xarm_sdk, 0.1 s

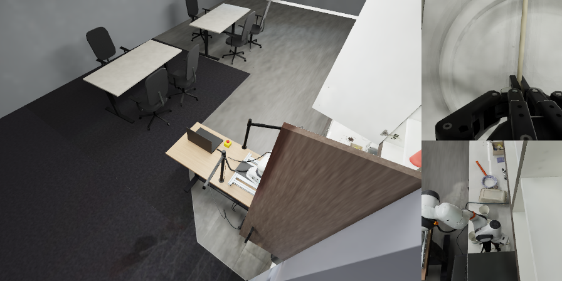R 636 -86 26, 5 -16 -99, -30 94 -17, 6. Camera 152 -1082 1880, -37 50 -78, 81 59 0
arm.set_servo_cartesian([635.8, -86.5, 26.2, -170.2, -0.1, -162.2])
arm.set_gripper_position(53)

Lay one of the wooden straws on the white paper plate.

arm.set_servo_cartesian([635.7, -86.0, 26.2, -170.2, 0.0, -162.2])
arm.set_gripper_position(0)
